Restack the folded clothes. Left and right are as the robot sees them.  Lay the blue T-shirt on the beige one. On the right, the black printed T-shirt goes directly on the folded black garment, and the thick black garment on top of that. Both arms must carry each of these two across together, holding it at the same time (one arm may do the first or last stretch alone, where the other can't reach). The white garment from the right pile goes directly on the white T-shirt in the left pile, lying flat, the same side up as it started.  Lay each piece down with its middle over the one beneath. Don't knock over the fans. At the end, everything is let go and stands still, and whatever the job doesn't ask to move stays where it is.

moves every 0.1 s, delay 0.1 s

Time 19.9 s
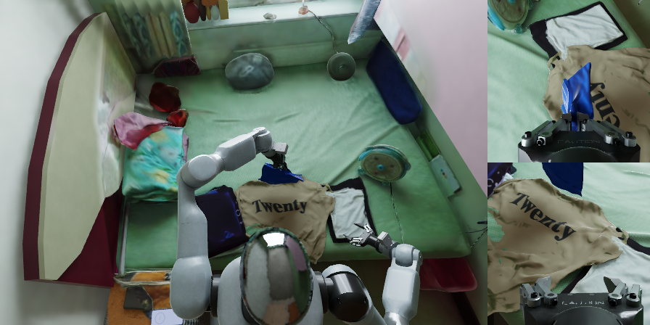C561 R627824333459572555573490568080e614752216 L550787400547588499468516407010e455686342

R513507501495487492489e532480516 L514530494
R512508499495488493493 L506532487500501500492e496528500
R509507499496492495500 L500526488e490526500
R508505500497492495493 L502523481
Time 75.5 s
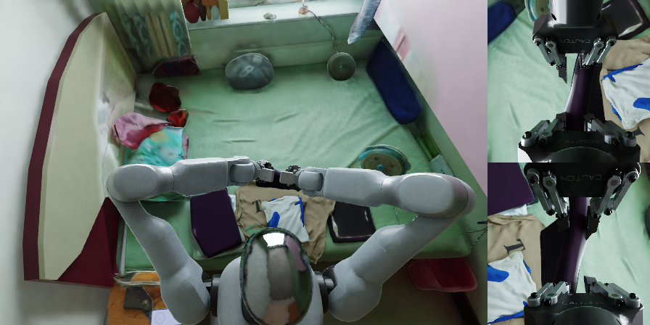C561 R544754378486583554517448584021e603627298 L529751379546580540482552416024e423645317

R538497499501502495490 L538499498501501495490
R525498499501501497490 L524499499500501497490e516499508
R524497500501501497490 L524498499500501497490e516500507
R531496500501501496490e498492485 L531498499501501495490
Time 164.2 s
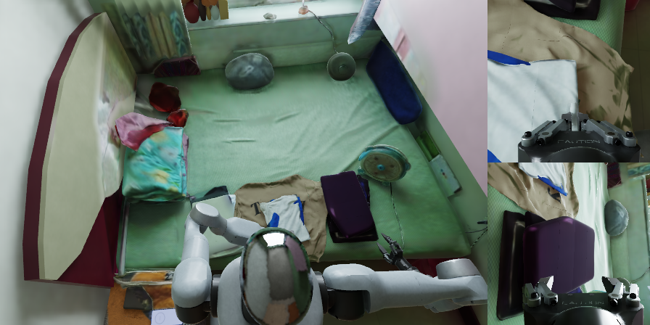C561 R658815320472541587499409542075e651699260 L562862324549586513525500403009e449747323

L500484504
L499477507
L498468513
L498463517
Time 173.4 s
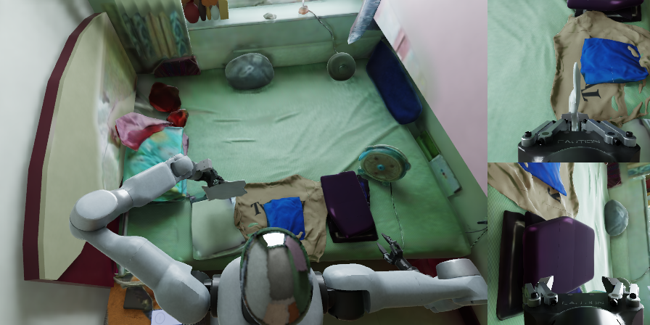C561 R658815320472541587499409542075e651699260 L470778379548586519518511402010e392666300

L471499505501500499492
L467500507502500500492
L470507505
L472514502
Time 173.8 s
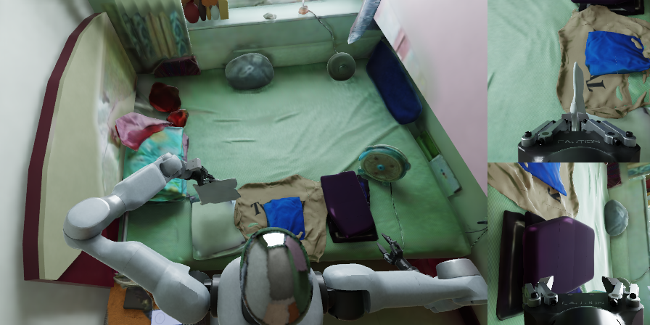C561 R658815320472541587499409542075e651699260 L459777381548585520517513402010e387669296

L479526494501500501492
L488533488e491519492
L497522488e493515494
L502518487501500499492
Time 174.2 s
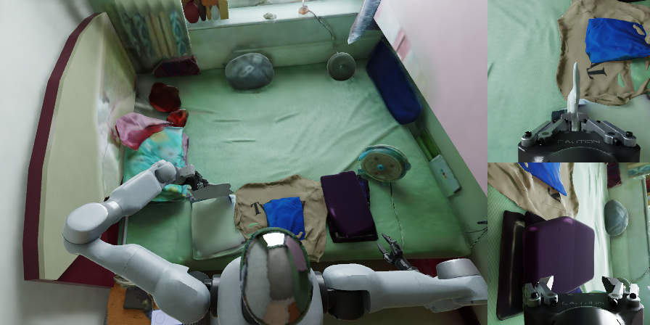C561 R658815320472541587499409542075e651699260 L451787379547586521517515402010e385674293

L505523484504500500492
L505530475
L506528472501501500492
L506525474503501500492
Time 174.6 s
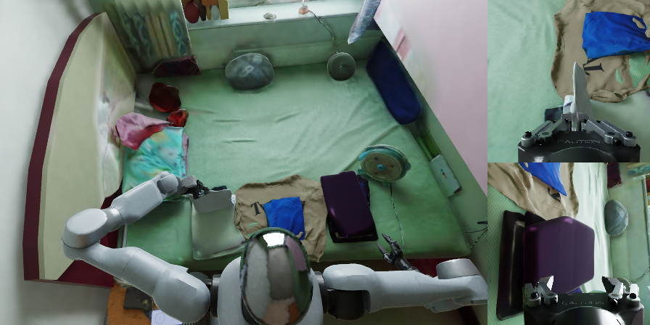C561 R658815320472541587499409542075e651699260 L452796373546585525517519403010e383678291

L507527470502500500492
L506517480
L506516479501500500492e494512490
L504521478504500500492e493515488
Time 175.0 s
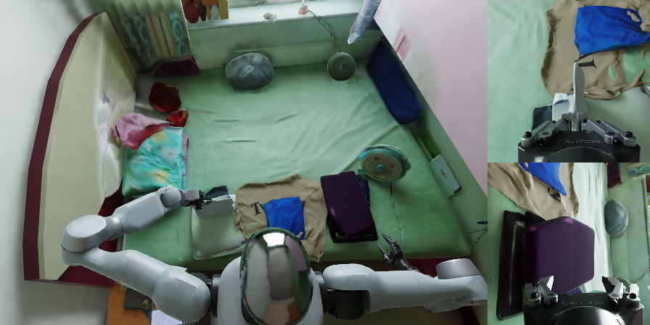C561 R658815320472541587499409542075e651699260 L454804365546584528517523404010e380682287

L506527468502500499492
L506516479
L506517479502501500492
L505522477505500501492
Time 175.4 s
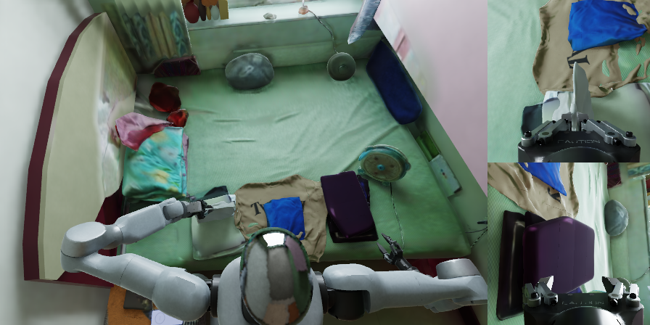C561 R658815320472541587499409542075e651699260 L455812357546583532516527405010e379686284

L506528466503500500492
L506526468505500500492
L506525470507500501492e498518495
L507524470507500501492e499518498
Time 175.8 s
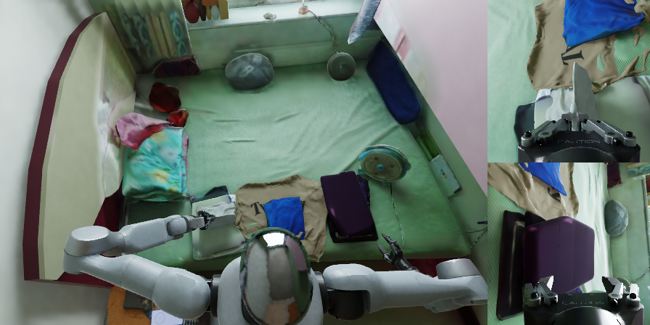C561 R658815320472541587499409542075e651699260 L457822348544580540516537408010e378691283

L506523473509500501492
L506525472511501501492
L506525470508501501492
L504525472509500502492
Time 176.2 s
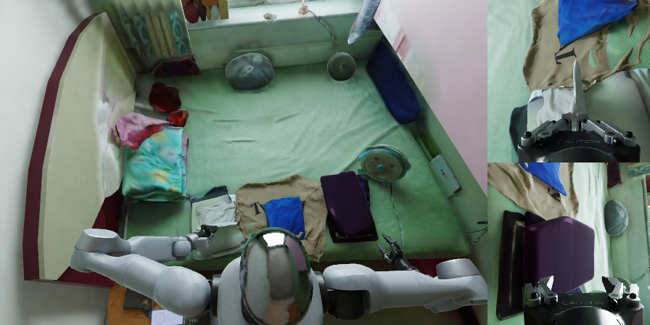C561 R658815320472541587499409542075e651699260 L459831338543574552515551415009e379700286

L503525474512500503492
L503525472509500502492e510537506
L503523477509500502492e511538502
L502521480510500502492
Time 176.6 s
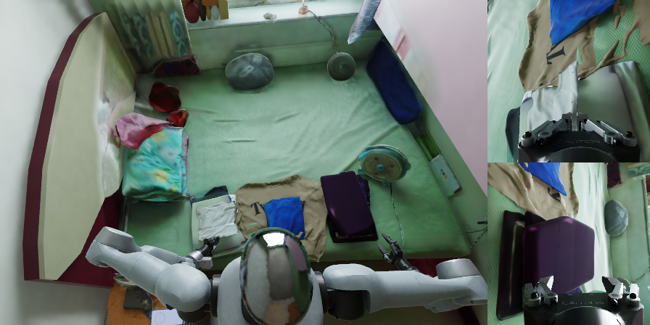C561 R658815320472541587499409542075e651699260 L461840328540566563514564424009e383714290

L502520479509501502492
L501513487506500501492
L500511490504500501492
L500510492505500501492
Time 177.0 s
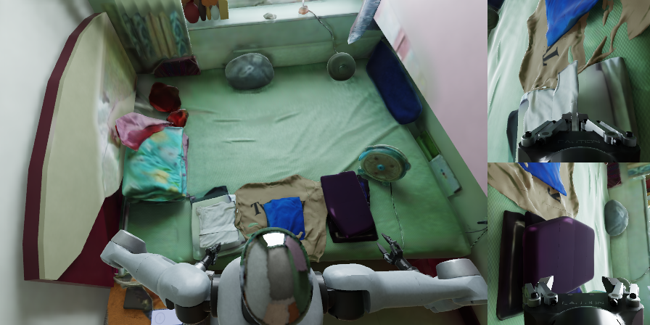C561 R658815320472541587499409542075e651699260 L462847322539560570512572432009e388726291

L500510489504500501492
L500508492503500501492
L500506494503500501492
L500504495
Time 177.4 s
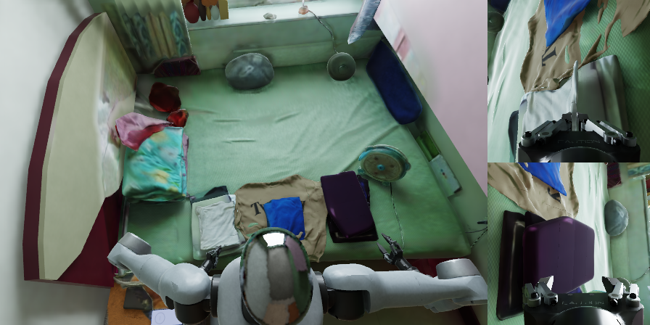C561 R658815320472541587499409542075e651699260 L463850319538556574512576436009e391733290

L500505494502500501492
L500505494503500501492
L501506492502500500492e501510490
L500504495e499506490
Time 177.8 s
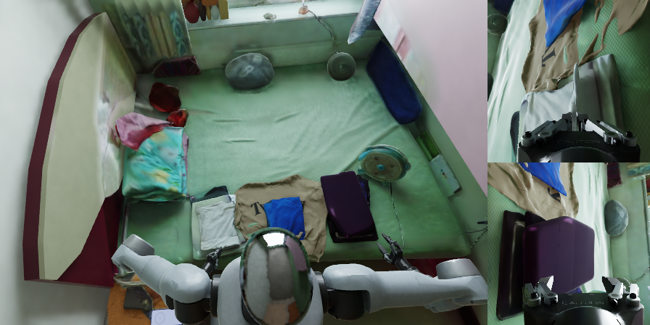C561 R658815320472541587499409542075e651699260 L463851317538553576511579439009e392736289

L499502498
L498501499
L499501497
L499501497
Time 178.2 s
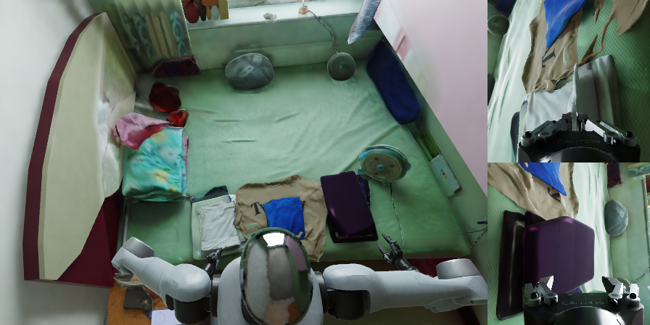C561 R658815320472541587499409542075e651699260 L463852317538553576511579440009e392737287

L499501497
L499501498
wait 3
L499500500500500500514
L499500500500500500512
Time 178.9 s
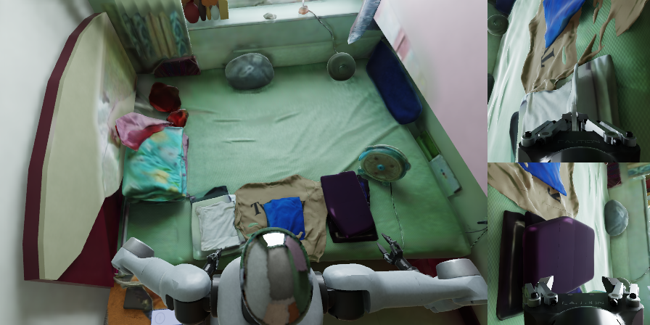C561 R658815320472541587499409542075e651699260 L463852316538553576511579439009e392738287

L500500500500500500510
hold
hold
hold
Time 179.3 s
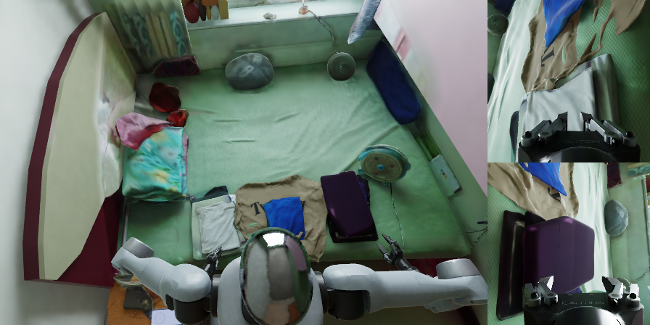C561 R658815320472541587499409542075e651699260 L463852316538553576511579439020e392737287

hold
L500499499500500500511
L499498498500500500511
L498497496500500500510
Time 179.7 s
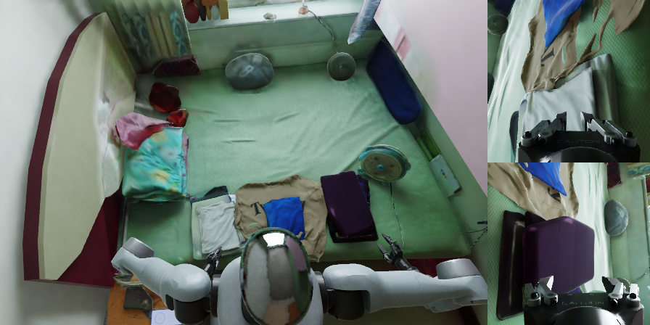C561 R658815320472541587499409542075e651699260 L463852316538553576511579439025e392737287

L497496494500500500505
L496489491500500500506
L495483488e486487486
L496472490500500500505e481478482
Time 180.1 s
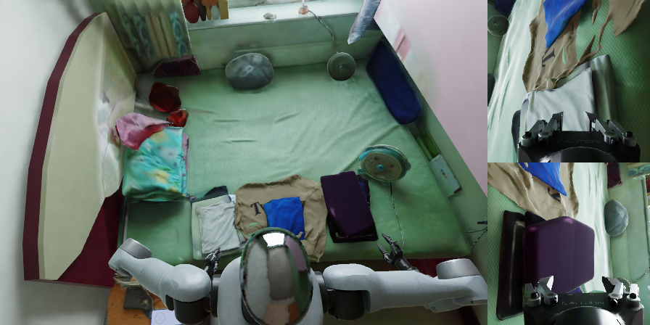C561 R658815320472541587499409542075e651699260 L461849313538553576511579440034e390735285

L497465493
L502456498500499499511
L505453499500500499510
L507452500500500499517
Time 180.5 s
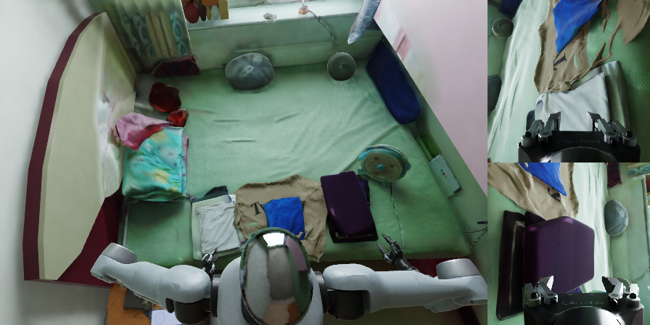C561 R658815320472541587499409542075e651699260 L460834311538553576510579440042e382723278

L507452501499499499512e482461472
L508456500499499499511e485465469
L506460503500499499506
L506471503
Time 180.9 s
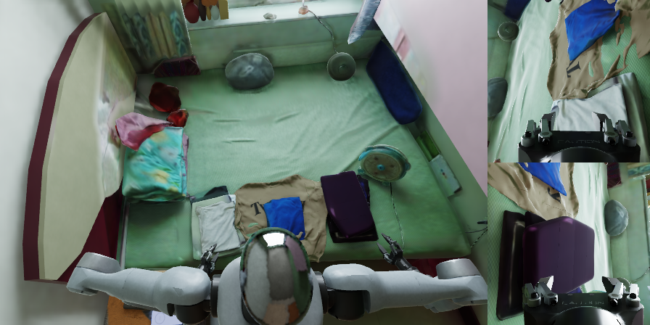C561 R658815320472541587499409542075e651699260 L462816311538553576510579439058e376709269

L503482501
L502492501
L501497501
hold
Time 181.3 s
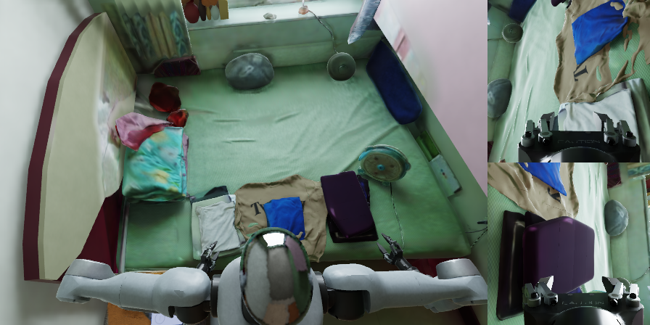C561 R658815320472541587499409542075e651699260 L463810311538553576511579439059e374703264

hold
hold
hold
hold
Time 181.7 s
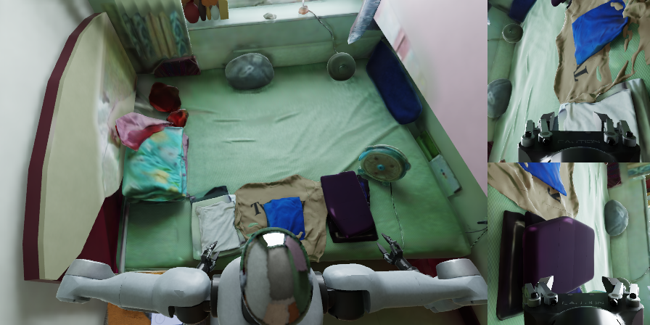C561 R658815320472541587499409542075e651699260 L463810311538553576511579439059e374703264

hold
hold
hold
hold
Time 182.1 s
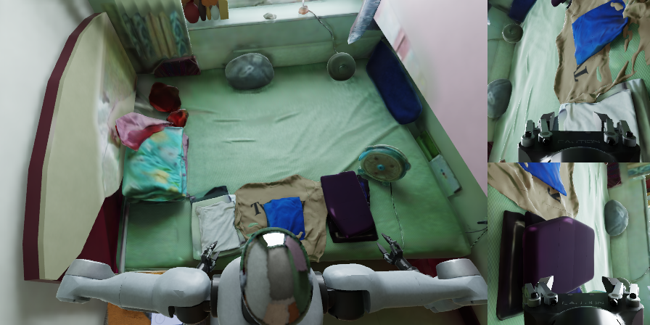C561 R658815320472541587499409542075e651699260 L463810311538553576511579439059e374703264

hold
hold
hold
hold
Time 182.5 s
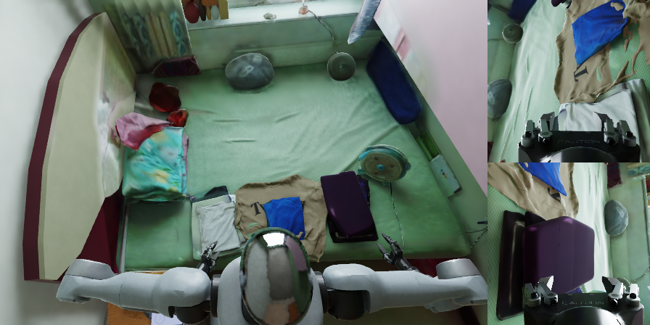C561 R658815320472541587499409542075e651699260 L463810311538553576511579439059e374703264

done
